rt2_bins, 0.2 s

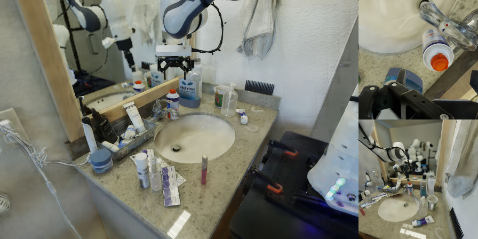R 664 -51 212, 8 -13 -99, 81 59 -1, 88. Camera 108 587 489, 55 -66 -50, -77 -64 -1

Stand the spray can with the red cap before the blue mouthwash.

0 131 128 126 128 127 125 0
